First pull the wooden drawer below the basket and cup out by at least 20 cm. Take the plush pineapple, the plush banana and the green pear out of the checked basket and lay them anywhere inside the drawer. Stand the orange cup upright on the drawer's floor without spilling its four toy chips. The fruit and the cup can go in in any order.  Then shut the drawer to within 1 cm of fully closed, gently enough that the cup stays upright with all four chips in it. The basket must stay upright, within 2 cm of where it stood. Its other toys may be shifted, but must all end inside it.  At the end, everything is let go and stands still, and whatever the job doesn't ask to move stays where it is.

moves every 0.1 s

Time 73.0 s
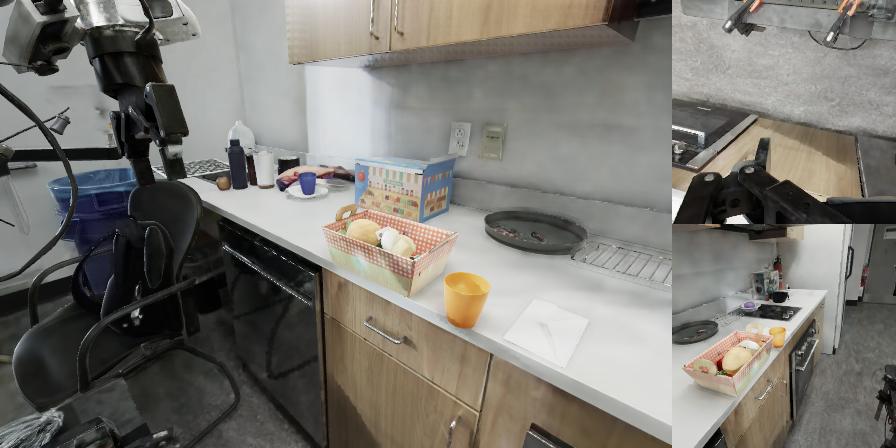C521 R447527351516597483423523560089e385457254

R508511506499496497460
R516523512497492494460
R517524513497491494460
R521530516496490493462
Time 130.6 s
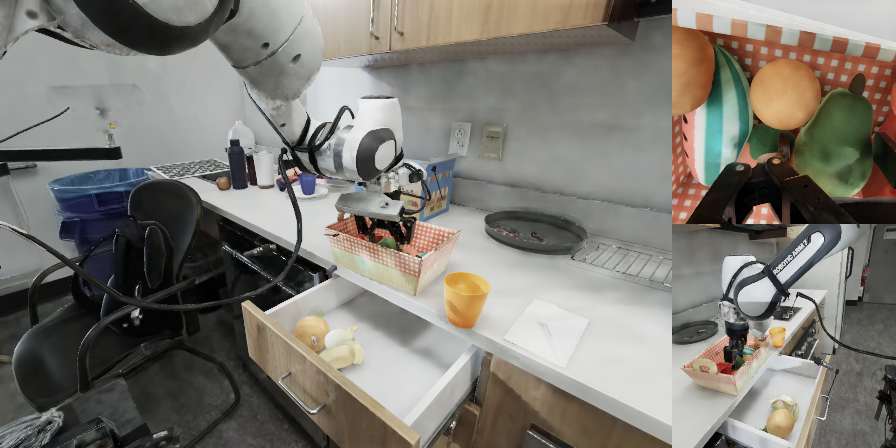C521 R530587425511598518415500552063e459477326

R502500501
hold
R500499498
R499499498
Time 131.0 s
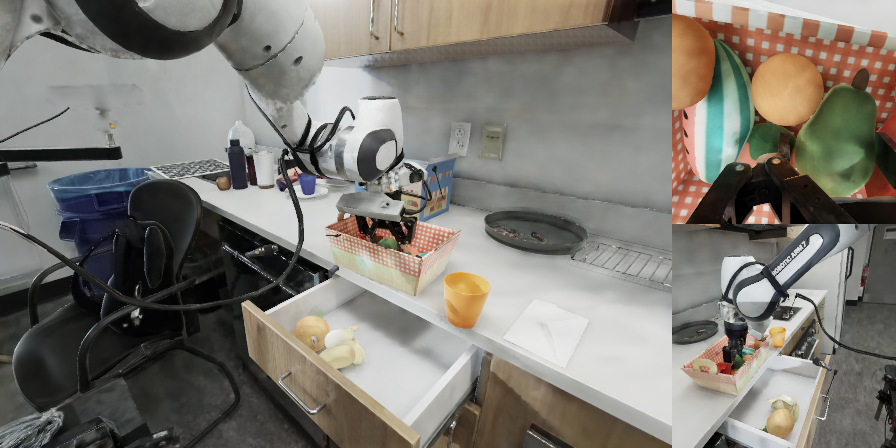C521 R531587426511598518415500553063e459477326

R499499498
R499499498
R499499498
R499499498
R499499498
R499499498
R499499498
R499499498
R499499498
R499499498
R499499498
R499499498
R499499498500500500460
R498499498500500500460
R498500498500500500460
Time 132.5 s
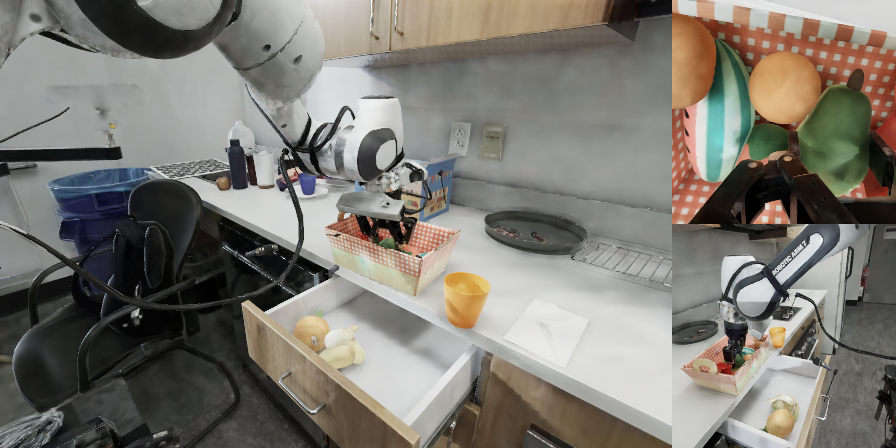C521 R531587426511598518415500553049e459477326

R498501498499500500460
R499501499500500500460
R499500500500500500460
R500500500500500500460
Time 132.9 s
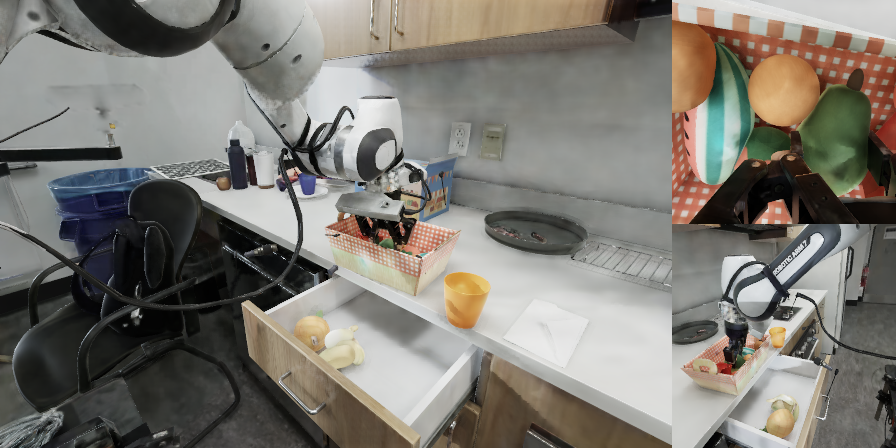C521 R531587425511598518415500552048e459477326

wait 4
R499484500
R498467499
R497448497
R494435495
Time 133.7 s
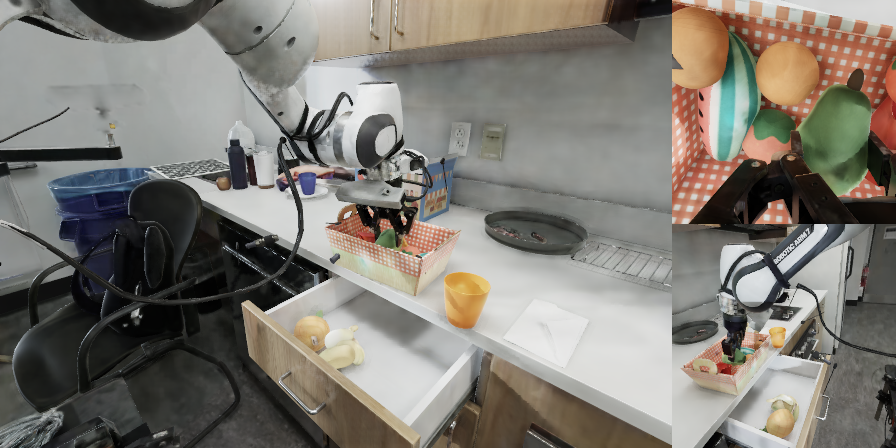C521 R531581426512598518415501552047e458474324

R490431489
R486433484
R482452473499502504490
R478470463499503505490
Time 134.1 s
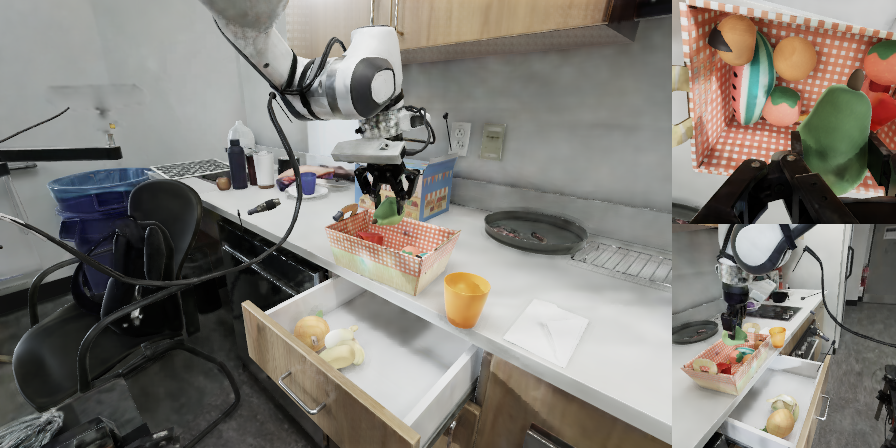C521 R531560422514597517416503553047e451466318

R476484457499503505490
R479493465500502504490
R478498464500502504490
R477500463500502504490
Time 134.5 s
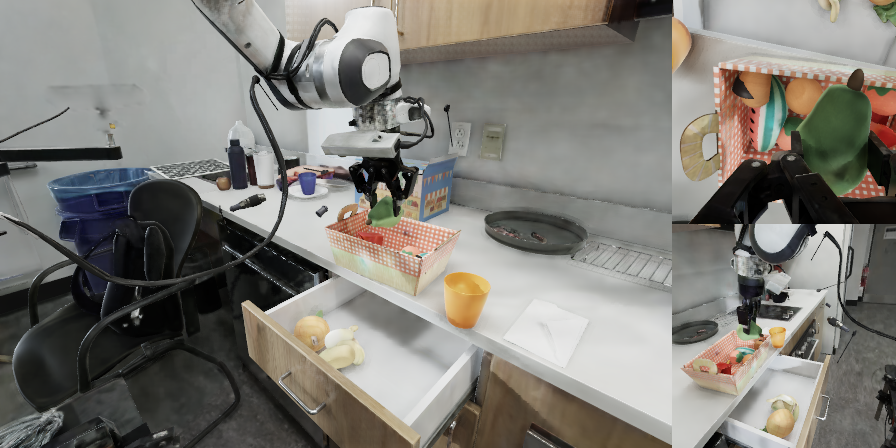C521 R526556408512598514418502557047e445459310

R477502460501503503490
R481500468502502502490
R482503467502502502490
R482506466502502502490
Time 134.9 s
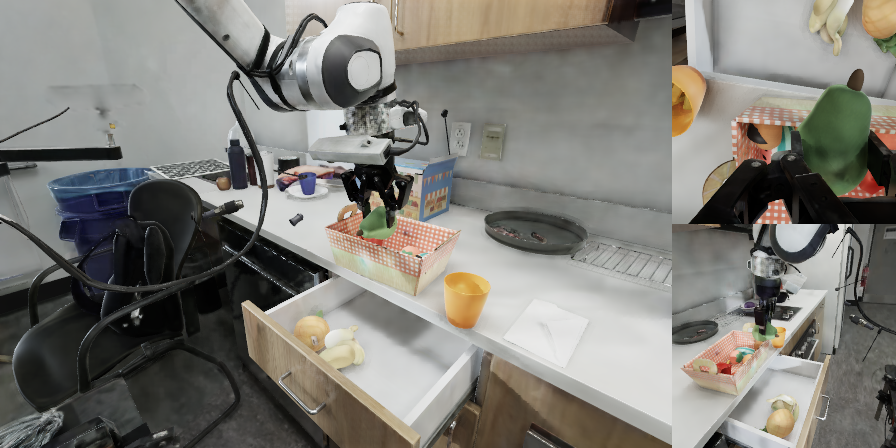C521 R521558396511599511420502560047e439454304

R482510462502503502490
R486508470502503501490
R487513472502503501490
R487517473502503501490
